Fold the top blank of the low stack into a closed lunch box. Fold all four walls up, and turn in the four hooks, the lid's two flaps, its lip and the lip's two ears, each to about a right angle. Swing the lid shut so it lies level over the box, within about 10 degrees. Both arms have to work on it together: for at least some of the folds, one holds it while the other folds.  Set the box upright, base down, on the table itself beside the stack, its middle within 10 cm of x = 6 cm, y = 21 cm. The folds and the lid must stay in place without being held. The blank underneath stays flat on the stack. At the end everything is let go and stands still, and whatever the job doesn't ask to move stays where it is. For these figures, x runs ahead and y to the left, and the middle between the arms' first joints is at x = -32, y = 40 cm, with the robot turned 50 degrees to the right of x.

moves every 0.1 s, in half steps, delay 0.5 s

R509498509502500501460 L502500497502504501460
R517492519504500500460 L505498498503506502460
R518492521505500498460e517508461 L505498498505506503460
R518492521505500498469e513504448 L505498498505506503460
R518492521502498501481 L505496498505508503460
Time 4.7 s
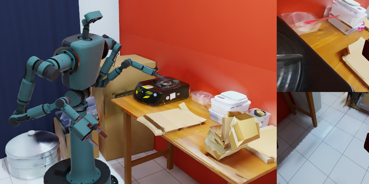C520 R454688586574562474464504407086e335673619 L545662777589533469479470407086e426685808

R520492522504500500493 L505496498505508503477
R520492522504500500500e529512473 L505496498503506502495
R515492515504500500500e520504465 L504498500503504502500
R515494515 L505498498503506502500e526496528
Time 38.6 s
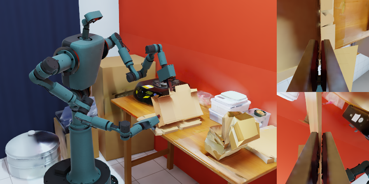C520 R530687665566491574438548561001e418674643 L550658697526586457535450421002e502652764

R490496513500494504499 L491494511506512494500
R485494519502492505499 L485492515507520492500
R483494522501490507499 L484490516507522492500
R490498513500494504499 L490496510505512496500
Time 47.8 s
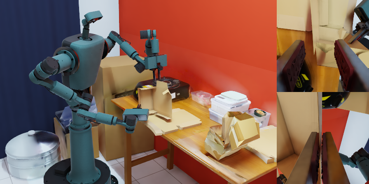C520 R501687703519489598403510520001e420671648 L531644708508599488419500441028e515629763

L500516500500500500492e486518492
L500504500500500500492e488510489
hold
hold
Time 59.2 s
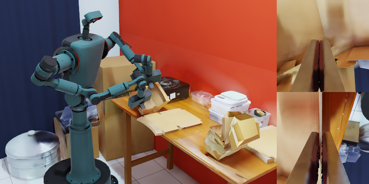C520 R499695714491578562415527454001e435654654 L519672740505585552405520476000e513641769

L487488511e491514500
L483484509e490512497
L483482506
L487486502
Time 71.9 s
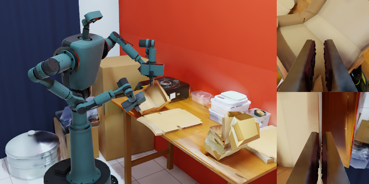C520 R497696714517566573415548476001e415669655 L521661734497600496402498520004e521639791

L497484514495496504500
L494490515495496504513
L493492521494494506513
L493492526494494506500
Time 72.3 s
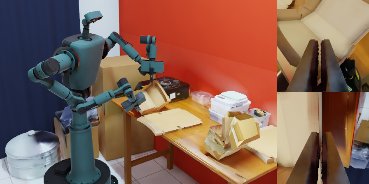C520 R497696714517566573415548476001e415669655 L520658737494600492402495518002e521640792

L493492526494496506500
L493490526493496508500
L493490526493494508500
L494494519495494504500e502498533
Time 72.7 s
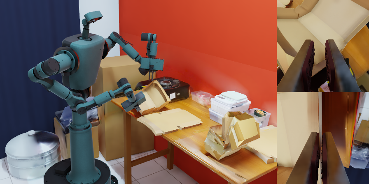C520 R497696714517566573415548476001e415669655 L519655741490599488401492514015e520640795

L491500520493496505520e498502540
L491504525492494507520
L491506525493494508507
L491506525493494508500
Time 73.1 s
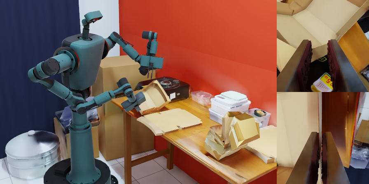C520 R497696714517566573415548476001e415669655 L518653747486597483401487511015e520642801

L490506526492494509500
L492506523493494508500
L492512518492494507515
L490518517492494507515
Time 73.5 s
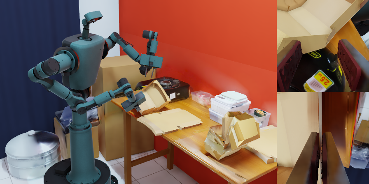C520 R497696714517566573415548476001e415669655 L516653752481595477402483507035e518644809

L488520516493494508500
L488520516492494509500
L490520517491494509500
L493516512494494506500
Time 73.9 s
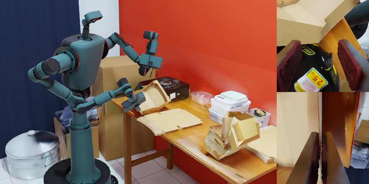C520 R497696714517566573415548476001e415669655 L514655756478593471403478504045e515648814

L493518508494494506500
L493524505491494509500
L493526505492494509500
L493528505492494509500
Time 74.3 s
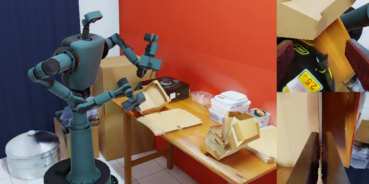C520 R497696714517566573415548476001e415669655 L512659760474589464404472501050e509654820

L491526504492494509500
L493520505494494506500
L497520498
L499526493
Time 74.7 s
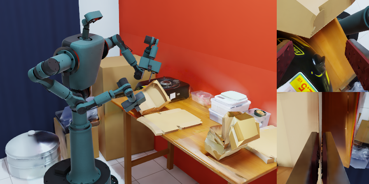C520 R497696714517566573415548476001e415669655 L511663761470586458406466498050e503660823

L500526491
L499526490
L500526491
L499526493
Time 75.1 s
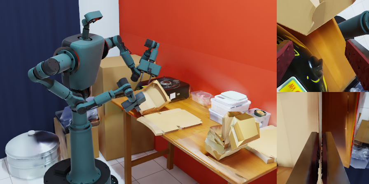C520 R497696714517566573415548476001e415669655 L510668762469583453407462495050e497665825

L499526493
L499518493
L497504489
L493494487
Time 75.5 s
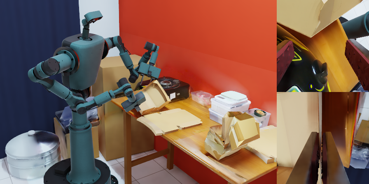C520 R497696714517566573415548476001e415669655 L510673760469583453407463495050e494667825

L495486484
L499482481
L500482479
L497482477
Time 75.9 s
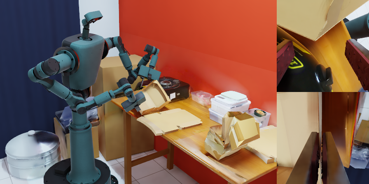C520 R497696714517566573415548476001e415669655 L509677758469583453407462496050e492669824

L496490486
L498496495
L497496494
L497496494
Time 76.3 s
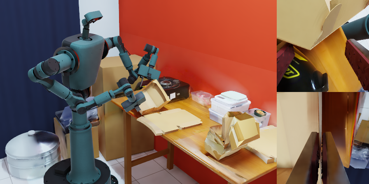C520 R497696714516566573415547476001e415669655 L509674754469583453408462495050e494668821

L497496494
L497496494
L497496494
L497496494
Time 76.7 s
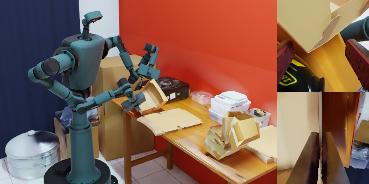C520 R497696714516566573415548476001e415669655 L508672752469582453408462495050e496668819

L498498495
hold
hold
hold
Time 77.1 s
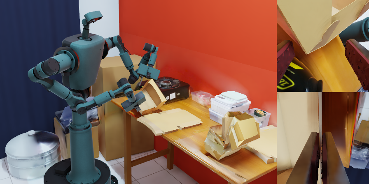C520 R497696714516566573415548476001e415669655 L508672751469582453408462496050e496668818

hold
Le509486525
Le517474551
Le520466559
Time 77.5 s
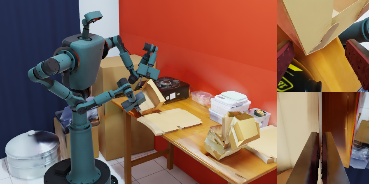C520 R497696714516566573415548476001e415669655 L507671750469582453407462496050e497667819

Le520460559
Le523452566
Le524446568
Le524436571
Le524432568
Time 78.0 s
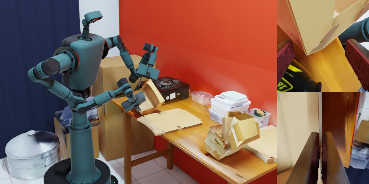C520 R497696714516566573415548476001e415669655 L507671750469582453407463496050e499663825

Le525426567
hold
hold
hold
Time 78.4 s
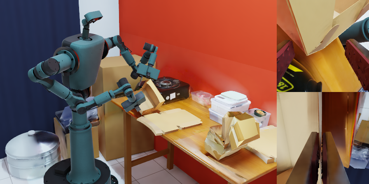C520 R497696714516566573415548476001e415669655 L507671750469582453407463496050e502657833

hold
L495496493
L490494485
L489494482
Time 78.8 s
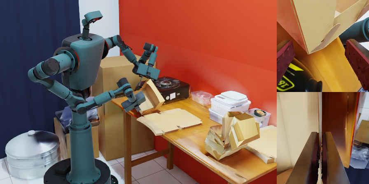C520 R497696714516566573415548476001e415669655 L507671750469583453407463496050e504650841

L494496490
L496496491
L495496488
L494496485
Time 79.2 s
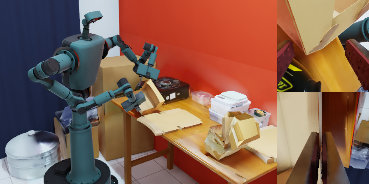C520 R497696714516566573415548476001e415669655 L506671749469583453407463495050e505648841

L495496488
L496496491
L496496491
L496498491
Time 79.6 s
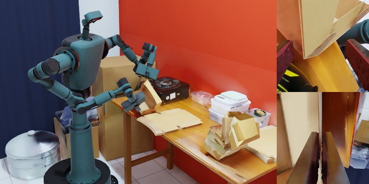C520 R497696714516566573415548476001e415669655 L505670746469583453407462495050e507649838

L497498494
L497498494
L497500494
L497500494
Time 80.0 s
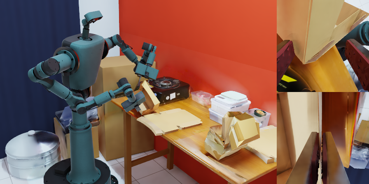C520 R497696714516566573415548476001e415669655 L504669744469582453407462495050e508649836

L494498494
L495498493
L495500493
L496500495
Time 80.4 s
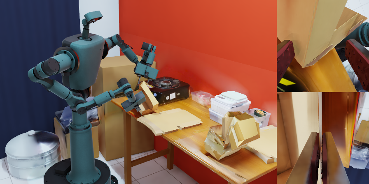C520 R497696714516566573415548476001e415669655 L504669742469582453407463496050e508649835

L496500495
L495500493
L497500494
hold
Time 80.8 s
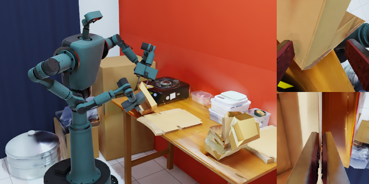C520 R497696714516566573415548476001e415669655 L503668741469582453407463496050e509649833

hold
hold
hold
hold
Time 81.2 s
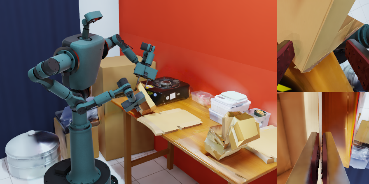C520 R497696714516566573415548476001e415669655 L502668739469582453407463496050e509649832

hold
hold
R500500500497500498508 L507492504504494500500
R500500500493500496500 L516484509511488501500
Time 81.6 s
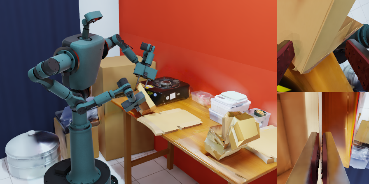C520 R497696714516566573416548476001e415669655 L502668739469582453407463496050e509649832

R499502502494500494500 L518480508512488500500
R499502502496500495500 L513486505507492499500
R497504501485500489500 L517492503511488501495
R497504501477500480500 L524494502517480503495
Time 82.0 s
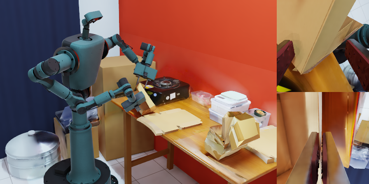C520 R497696714517567572416548475001e414669655 L502667739469583453408462493050e510648832

R496510503474500476500 L524502498520478502495
R499514502473500478500 L520510493520480502495
R498514503475500479500 L514516487518482501495
R499514502477500480500 L509520484516482500495
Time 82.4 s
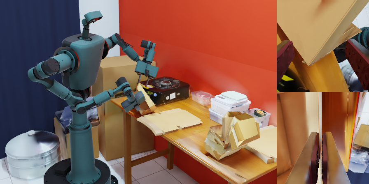C520 R497697714521571567418551472002e412669657 L506665741473586458409462481048e514644829

R497510501483500486500 L504516489512486500495
R497508501486500488500 L502516488509490500495
R500508500486500488500 L500520484511488501495
R500508500485500487500 L496522482512486502495
